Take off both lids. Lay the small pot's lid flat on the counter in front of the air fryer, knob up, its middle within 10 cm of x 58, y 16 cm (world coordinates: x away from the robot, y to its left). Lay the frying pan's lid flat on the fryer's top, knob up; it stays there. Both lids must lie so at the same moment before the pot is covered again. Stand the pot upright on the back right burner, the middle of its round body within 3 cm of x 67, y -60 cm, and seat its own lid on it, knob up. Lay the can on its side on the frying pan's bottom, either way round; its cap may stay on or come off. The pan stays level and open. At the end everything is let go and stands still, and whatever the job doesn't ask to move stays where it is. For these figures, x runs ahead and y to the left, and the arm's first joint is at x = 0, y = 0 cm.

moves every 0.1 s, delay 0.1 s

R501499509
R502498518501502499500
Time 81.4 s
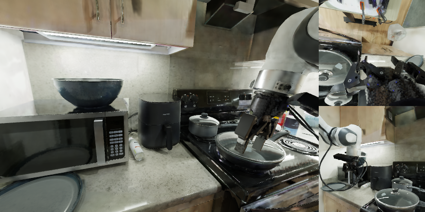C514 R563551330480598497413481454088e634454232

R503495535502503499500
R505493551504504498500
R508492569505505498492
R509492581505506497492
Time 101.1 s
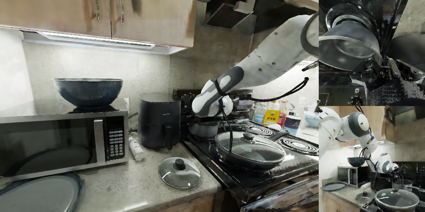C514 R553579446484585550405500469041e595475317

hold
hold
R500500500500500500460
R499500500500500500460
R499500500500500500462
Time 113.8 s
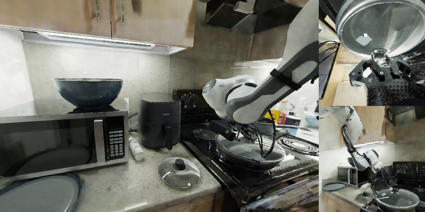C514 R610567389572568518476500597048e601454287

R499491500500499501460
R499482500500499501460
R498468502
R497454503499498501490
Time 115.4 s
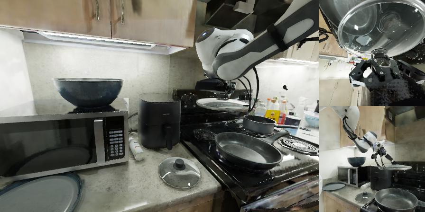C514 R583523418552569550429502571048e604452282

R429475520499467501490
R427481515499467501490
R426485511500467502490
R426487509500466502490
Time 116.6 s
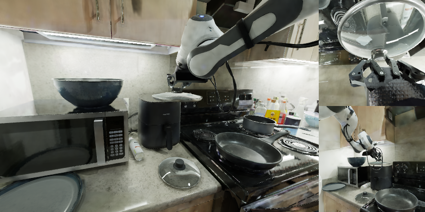C514 R521519425489574566402501482048e595456289

R447484554504480503490
R455484562504484503490
R464485562504488504490
R471486559504491503490
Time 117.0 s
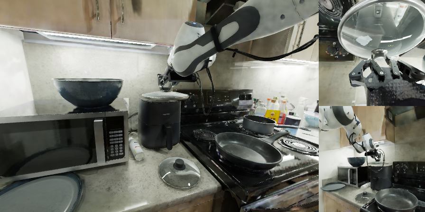C514 R507519436475574562407500463048e589464300

R477490550503493503490
R480492542502494503490
R484495532502496503490
R487496525502497503490
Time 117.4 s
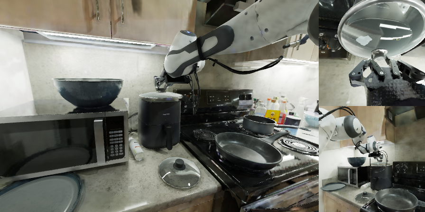C514 R501522449471574561410501457048e584475311

R491497517502498503490
R494499512501498503490
R497499508501498503490
R500500506501498502490
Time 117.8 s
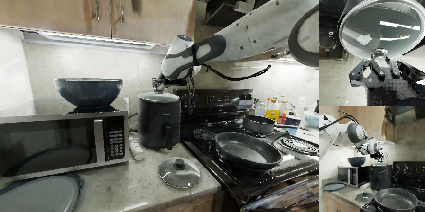C514 R498524453470573561410500456048e582480315

R500500505501498502490
R500500505
R500500505
R500500505
R500500505
R500500505
R500500505
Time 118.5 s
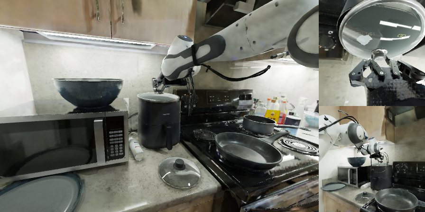C514 R498524453469573561411500455048e582480315

R501500504
R501500503
hold
hold
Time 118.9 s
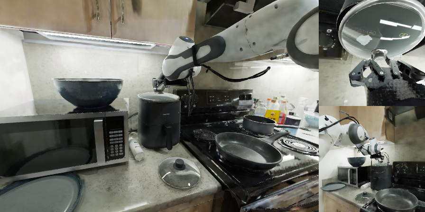C514 R498524454468572562411500454048e583481316

hold
hold
R500500500499501501522
R500500500499501501522
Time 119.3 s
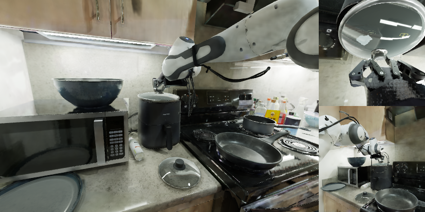C514 R498524454468572562411500454048e583481316

R500500500499501501522
R500500499500501500515
R501490493500500500506
R503482487
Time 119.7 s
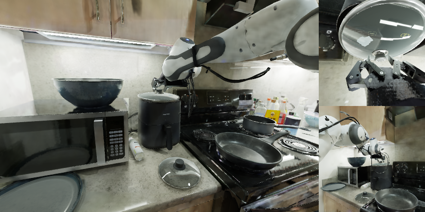C514 R499525455467572561411498454070e583481316

R508473476
R513467466
R517474451498501499500
R520484439496501499500
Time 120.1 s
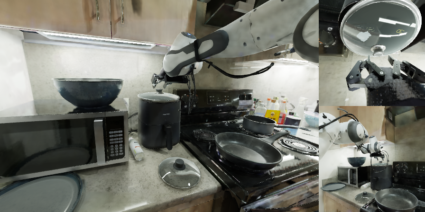C514 R499518452466571562411498454069e584477313

R523497423495502499500
R526506411494502499500
R528515402493503499500
R531521397492503499500
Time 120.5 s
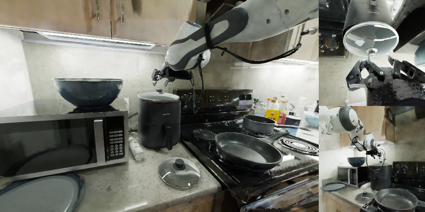C514 R500515436465572559411495454069e589466302

R529533398492503499500
R527542402492503499500
R520554410491504499504
R514561418491504500500
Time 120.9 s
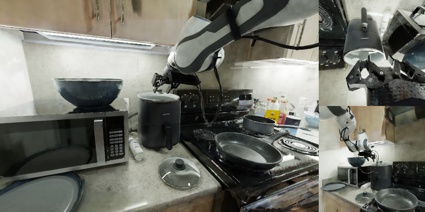C514 R501524411465577553411490456070e595456288

R507567430491504501506
R501571439491503501500
R497574453492503501500
R493576465493503501500
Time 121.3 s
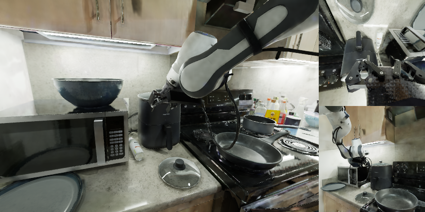C514 R500544392465582546410484460076e596454284

R490574480494503501500
R488571492495502501500
R489560502497501500500
R489550508
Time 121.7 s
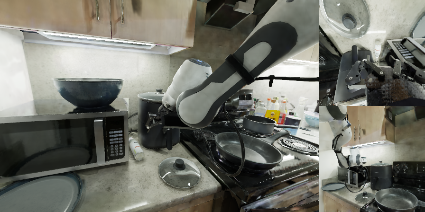C514 R496565385465584540409480463076e590458289

R490535511500501500500
R491525511
R494514508
R497506505
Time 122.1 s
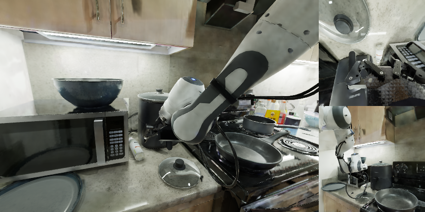C514 R494578387464585539409478464076e584464296

R499501502
hold
R501498500
R502499499
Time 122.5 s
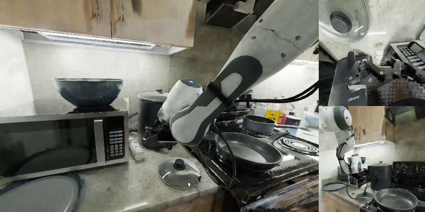C514 R493579388464585539409479464076e583465297

R502499499
R502499499
R502499499
R502499499
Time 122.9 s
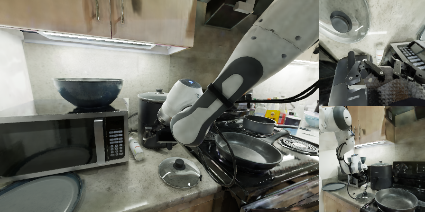C514 R493579388465585540409479464076e583465297

R501499499
R501499499
R501499499
R501499499
R501499499
R501499499
R501499499
R501500498
R501500498
R502500498
R502500498
R501500499
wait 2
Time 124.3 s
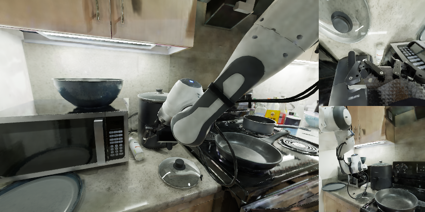C514 R493578388465585540409479464076e583465297

hold
R495507503499499501500
R489513507498498503500
R479525513496497506494
R469536522496495509494
R462543530496495510491
R458547536497495510500
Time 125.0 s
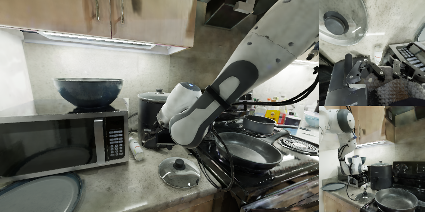C514 R490583388461584536411475462069e583468302

R460544536498497508500
R462539535498498507500
R466532532499499505500
R469527529500499504500
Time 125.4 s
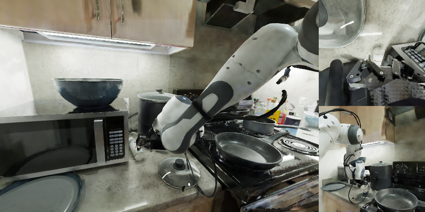C514 R482594395455583533414469461066e581480314

R474523526500499503500
R478521523
R481519519
R483518517
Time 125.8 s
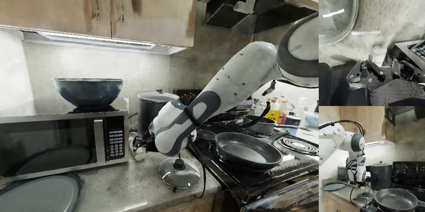C514 R477599400453582533415467460066e578488318

R485516514
R487516513
R490513510
R492512509
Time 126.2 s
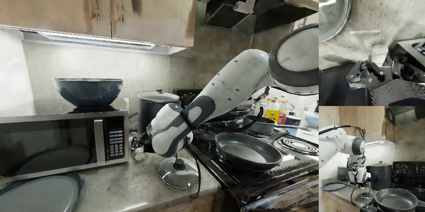C514 R474601403452581533415466460066e577492320

R494510507
R495509506
R496509505
R496509505
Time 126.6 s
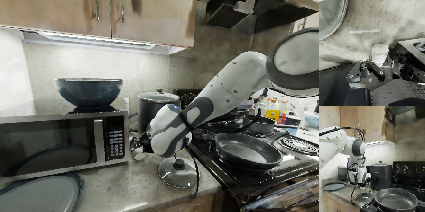C514 R473602404452581533415466460066e576494321

R496508504
R497506503
R498503502
hold
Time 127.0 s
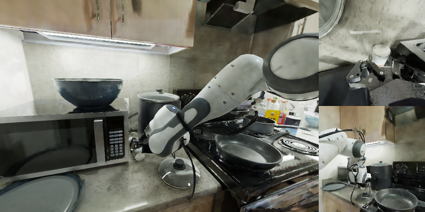C514 R472604404452582532415466460066e575495321

hold
R501498500
R501498499
R502499499
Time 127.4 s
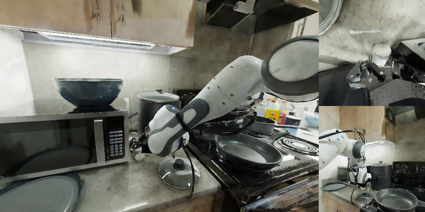C514 R472604405452582532415466460066e575496321

R502499498
R502499498
R502499498
R502499498
R502499498
R502499498
R502499498
R502499499
R502499499
R502499499
R502499499
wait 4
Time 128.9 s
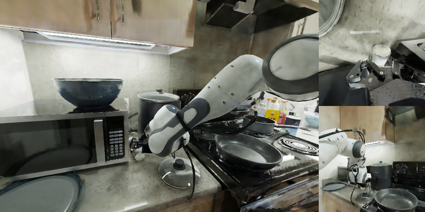C514 R472604405452582532415466460066e575496321

hold
hold
hold
R499500500500500500460
R499499500500500500460
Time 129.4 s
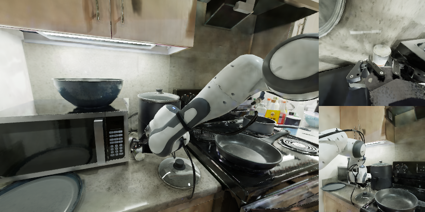C514 R473604405452582532415466460065e575495321

R499500500500500500460
R499500500500500500460
R499500501500500500460
R499500501500500500460
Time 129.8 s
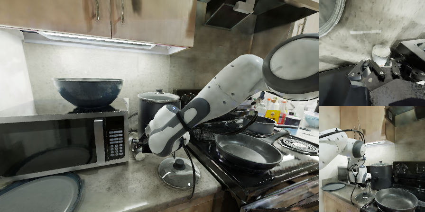C514 R473604405452582532415466460053e575495321

R501491497500500500460
R503482493
R509467482501500499490
R515455471501500498490
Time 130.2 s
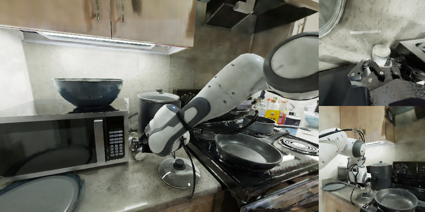C514 R473603404452582532415466459053e576493320

R524443457502501496490
R530436446503501494490
R536433439503502493490
R540431435503503493490
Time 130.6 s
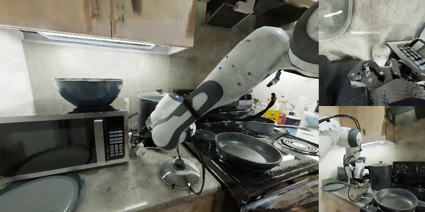C514 R476589394454582533415470457053e579480311

R543432436503504493490
R544434439503504493490
R545440448503506493490
R545446457503509493490
